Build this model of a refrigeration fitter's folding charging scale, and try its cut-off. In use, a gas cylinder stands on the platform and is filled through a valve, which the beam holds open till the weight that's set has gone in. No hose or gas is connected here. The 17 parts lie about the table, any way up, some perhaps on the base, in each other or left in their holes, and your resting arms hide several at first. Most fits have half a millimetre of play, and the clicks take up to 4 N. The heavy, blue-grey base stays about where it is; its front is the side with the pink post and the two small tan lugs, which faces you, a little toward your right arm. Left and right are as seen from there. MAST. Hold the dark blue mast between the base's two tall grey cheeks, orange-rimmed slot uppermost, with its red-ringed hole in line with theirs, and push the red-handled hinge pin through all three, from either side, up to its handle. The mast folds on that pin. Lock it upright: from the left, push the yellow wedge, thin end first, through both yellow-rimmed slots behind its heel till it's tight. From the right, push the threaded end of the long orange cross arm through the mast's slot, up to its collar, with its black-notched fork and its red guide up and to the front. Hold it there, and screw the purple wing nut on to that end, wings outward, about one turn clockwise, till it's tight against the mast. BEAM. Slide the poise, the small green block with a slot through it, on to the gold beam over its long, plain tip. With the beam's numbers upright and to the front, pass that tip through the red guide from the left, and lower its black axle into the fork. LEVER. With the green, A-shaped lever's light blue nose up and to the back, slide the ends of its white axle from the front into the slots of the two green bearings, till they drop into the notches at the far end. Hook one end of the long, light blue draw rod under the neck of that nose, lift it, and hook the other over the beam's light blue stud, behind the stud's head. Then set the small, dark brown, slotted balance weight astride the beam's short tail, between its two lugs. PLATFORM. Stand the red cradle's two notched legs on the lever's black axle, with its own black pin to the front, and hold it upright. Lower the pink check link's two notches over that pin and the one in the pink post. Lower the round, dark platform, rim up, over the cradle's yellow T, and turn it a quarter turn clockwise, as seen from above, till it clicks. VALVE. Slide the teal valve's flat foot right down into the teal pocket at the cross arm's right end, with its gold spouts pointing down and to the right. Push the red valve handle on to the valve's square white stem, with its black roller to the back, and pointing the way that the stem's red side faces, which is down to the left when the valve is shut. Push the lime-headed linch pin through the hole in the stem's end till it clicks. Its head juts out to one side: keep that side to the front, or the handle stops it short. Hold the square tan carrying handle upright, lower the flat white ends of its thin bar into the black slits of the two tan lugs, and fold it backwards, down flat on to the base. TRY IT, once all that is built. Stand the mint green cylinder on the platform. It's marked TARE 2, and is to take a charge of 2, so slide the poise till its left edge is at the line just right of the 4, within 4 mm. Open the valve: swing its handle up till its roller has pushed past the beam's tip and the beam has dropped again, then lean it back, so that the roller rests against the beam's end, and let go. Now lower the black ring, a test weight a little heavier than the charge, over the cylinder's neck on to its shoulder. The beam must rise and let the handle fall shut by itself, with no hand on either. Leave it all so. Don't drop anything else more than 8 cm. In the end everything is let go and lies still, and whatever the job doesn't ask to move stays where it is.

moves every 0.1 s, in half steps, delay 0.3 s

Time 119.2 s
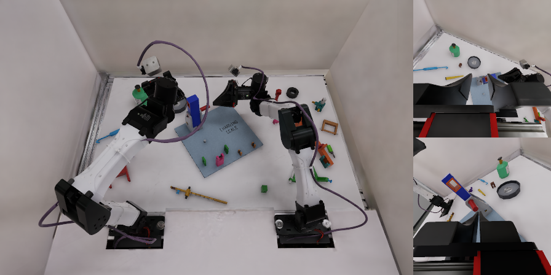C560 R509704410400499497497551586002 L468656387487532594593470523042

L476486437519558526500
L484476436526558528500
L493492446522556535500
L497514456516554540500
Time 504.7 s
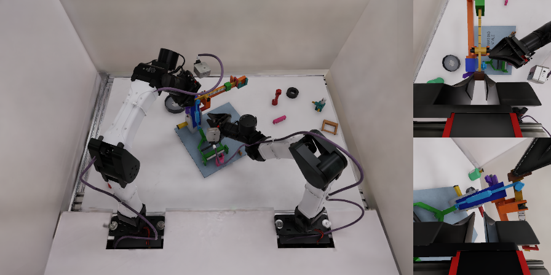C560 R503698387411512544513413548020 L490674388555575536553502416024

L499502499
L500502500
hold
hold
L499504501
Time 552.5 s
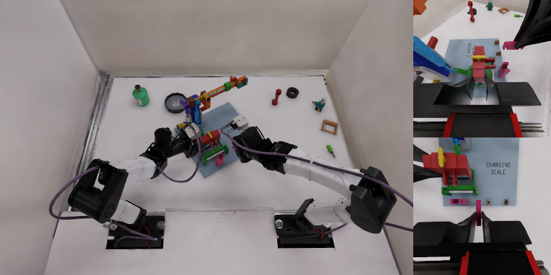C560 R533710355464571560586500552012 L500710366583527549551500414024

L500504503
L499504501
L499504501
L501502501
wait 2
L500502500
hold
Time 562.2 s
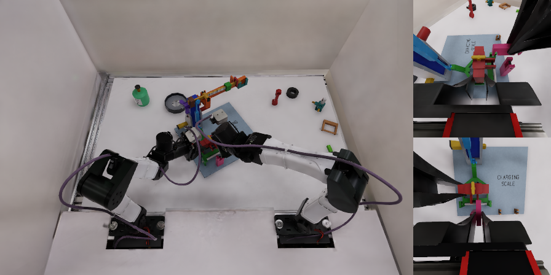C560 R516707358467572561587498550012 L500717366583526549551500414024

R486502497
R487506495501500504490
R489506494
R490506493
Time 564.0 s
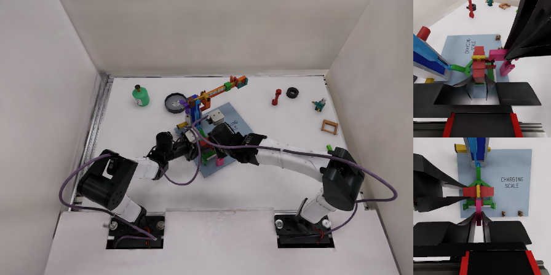C560 R513708358465571561587499550012 L500717366583526549551500414024

R500504497
R500504497
R500506497500498500490
R497506497
R499504499
R496502498
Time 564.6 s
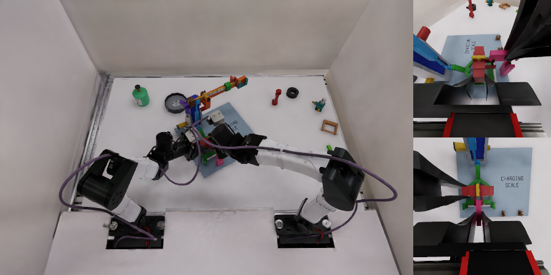C560 R513708357466571561587499550012 L500717366583526549551500414024

hold
hold
R497502500
hold
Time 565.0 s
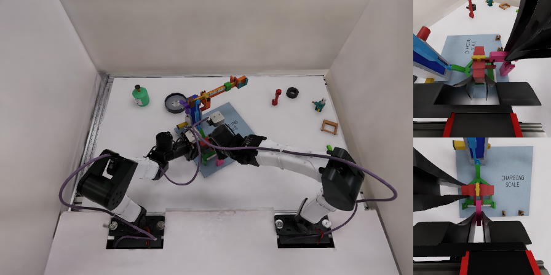C560 R513709357465571561587499550012 L500717366583526549551500414024

hold
hold
hold
hold
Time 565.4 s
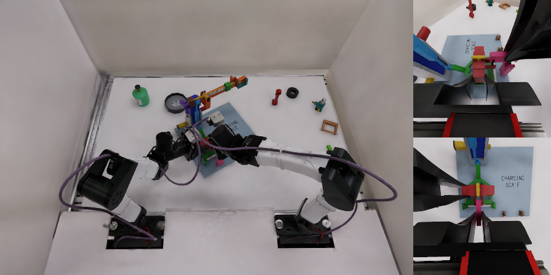C560 R513709357465571561587499550012 L500717366583526549551500414024

hold
R499502499
hold
R499502499
R500502500
R500502500
hold
R499502499
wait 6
L500498500
hold
hold
hold
hold
hold
R503500500
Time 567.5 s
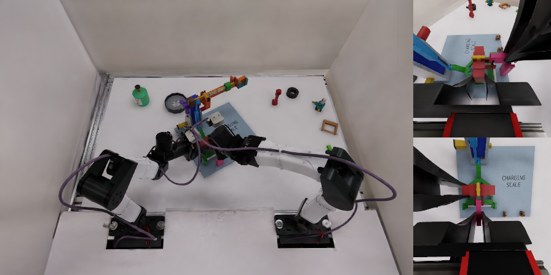C560 R512710357465571561586499551012 L500717366583527549551500414024

R503502500501498501490
hold
hold
R498492504
R498490504
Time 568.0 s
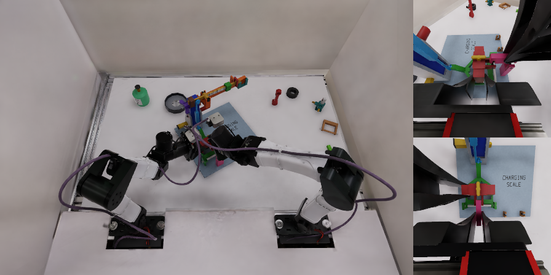C560 R513711357465572560586499551012 L500717366583527549551500414024

R498492504
R500492503
R500494503
R501494501
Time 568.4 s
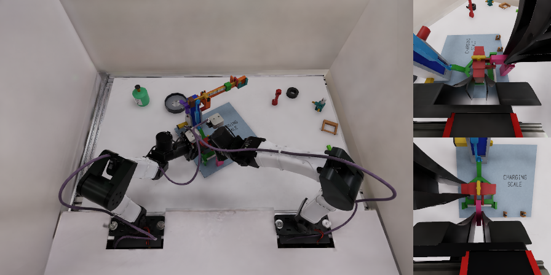C560 R513712357464571560586499552012 L500717366583527549551500414024

R501494501
R501496501
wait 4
R500498500
hold
R500504500
R501504499
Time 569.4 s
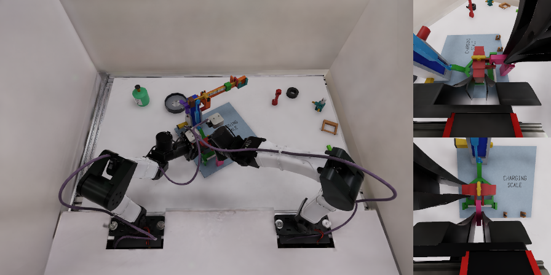C560 R512711357464571561586500552012 L500717366583527549551500414024

R501504499
hold
R500502500
hold
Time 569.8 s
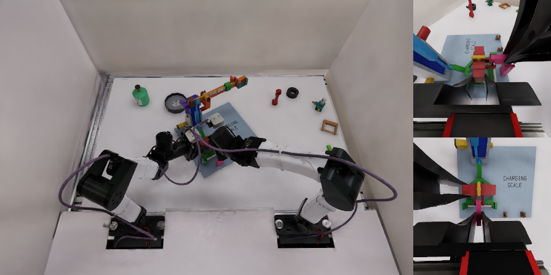C560 R512711357464571561586500552012 L500717366583527549551500414024

hold
R500504500
R500504500
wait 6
R500504500
R500504500
R500504500
R500504500
R500506500
R500506500
R500506500
R500506500
R500506500
R500506500
R500506500
R500506500
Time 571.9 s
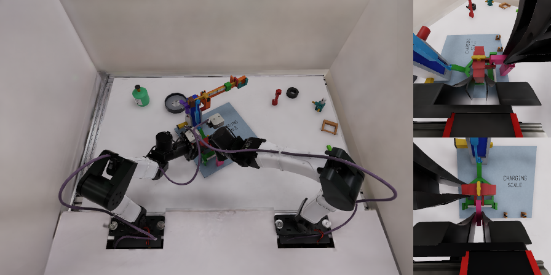C560 R512712357464570561586500552012 L500717366583527549551500414024

R500506500
R499508499
R499508499
R499508499
R500510500
R499512499
R499514499
R500516497
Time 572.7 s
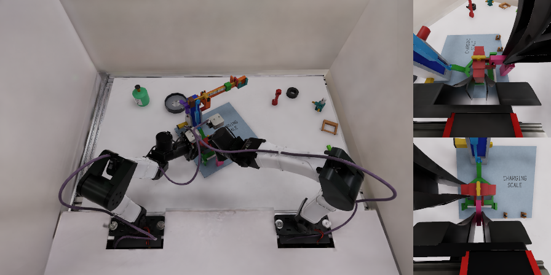C560 R512712357464570561586499552012 L500717366583527549551500414024

R500512497
R499508499
R499510499
R500510500
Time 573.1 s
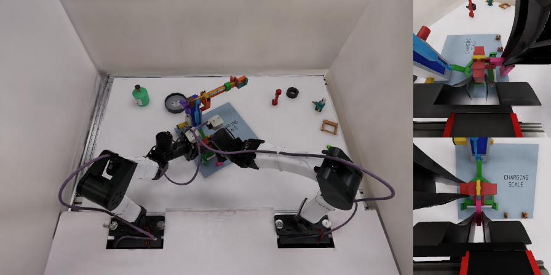C560 R513714357464570561585499552012 L500717366583527549551500414024

R500510500
R499508499
R499506499
R499506499
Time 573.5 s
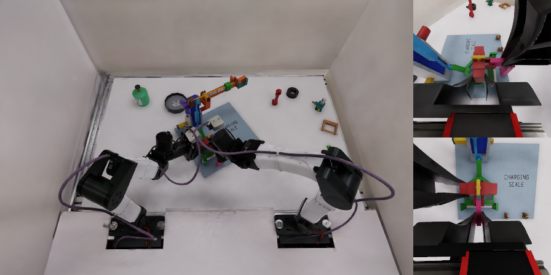C560 R513715357464570561585499552012 L500717366583527549551500414024

R500506497
R499506499
R500500500
R500500500500500500490
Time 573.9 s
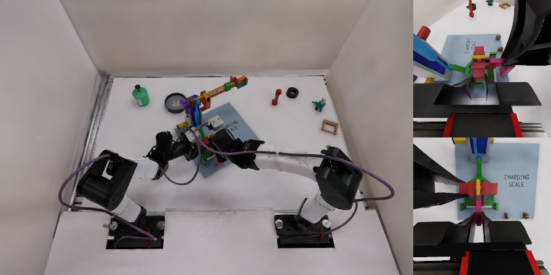C560 R512715357464570561585499552012 L500717366583527549551500414024

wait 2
R500500500500500500514 L500498500500500500519
R500500500500500500512 L500498500500500500519
R500500500500500500511 L500498500500500500517
R503498497 L500498503
R506496497 L501498504
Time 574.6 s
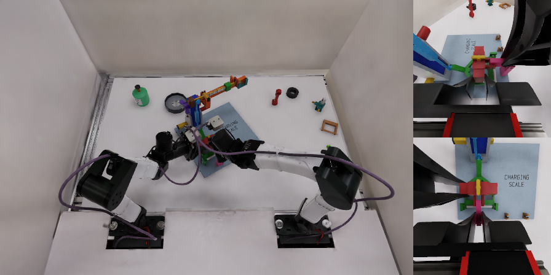C560 R512715357463570561585499552023 L500717365583527548550499414040

R506496497 L501498504
R507496499 L500496506
R511486495 L492502497500500500500
R514474489 L485506487497502503500
R520468484499502496500 L478504477
R526462478497502494500 L471502469496504501500
R522468482497502494500 L475506474
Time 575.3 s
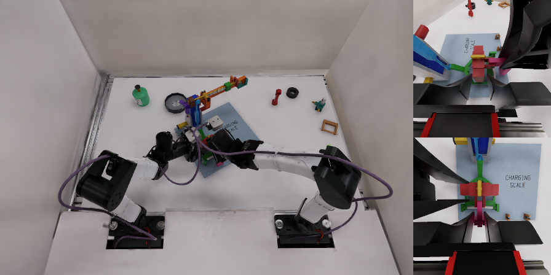C560 R512715357463570561585500552023 L500717365583527548550499413041

R515452481500500497500 L465498478499502501500
R506438480503500500500 L455490479501500501500
R501440483 L461494482
R495442494507500507500 L478500485
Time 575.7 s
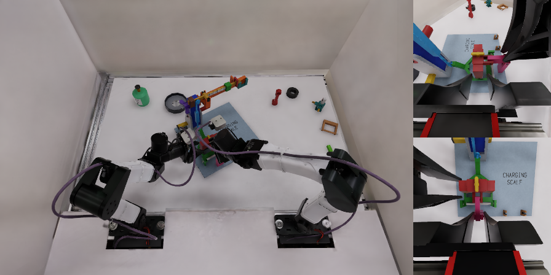C560 R515713355465572560586499551023 L497715363584526548550498413041

R494454503507502507500 L495516486497504506500
R494464505507502504500 L498528486493504507500
R493466507507502504500 L498524489494502505500
R493464507507502504500 L497520491
